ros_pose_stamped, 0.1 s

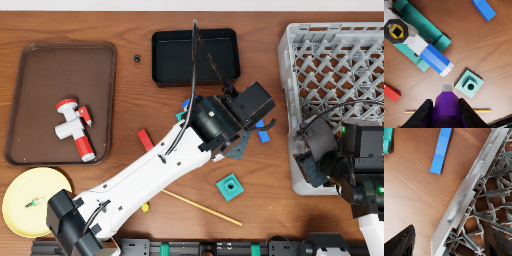R 226 -222 183, 50 16 -85, 50 -86 13, 56. L 245 -26 222, 25 -12 -96, -38 -92 2, 20. Camera 29 38 898, 34 1 -94, 1 -100 0
right_pose: {position: {x: 0.2265, y: -0.2225, z: 0.1832}, orientation: {x: -0.925, y: -0.265, z: -0.273, w: 0.009}}
right_gripper: {position: 0.0556}
left_pose: {position: {x: 0.2452, y: -0.0255, z: 0.2217}, orientation: {x: 0.972, y: -0.191, z: 0.134, w: 0.036}}
left_gripper: {position: 0.0197}

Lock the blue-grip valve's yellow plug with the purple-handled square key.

right_pose: {position: {x: 0.2266, y: -0.2224, z: 0.1833}, orientation: {x: -0.925, y: -0.265, z: -0.273, w: 0.009}}
right_gripper: {position: 0.0562}
left_pose: {position: {x: 0.2751, y: -0.0127, z: 0.2234}, orientation: {x: 0.989, y: -0.063, z: 0.132, w: 0.015}}
left_gripper: {position: 0.0084}
